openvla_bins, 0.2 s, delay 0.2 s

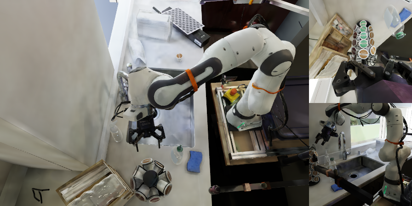R -25 198 844, 10 93 34, 99 -13 8, 89. Camera 1162, 0 -45 -89

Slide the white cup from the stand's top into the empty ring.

128 128 128 128 128 128 255
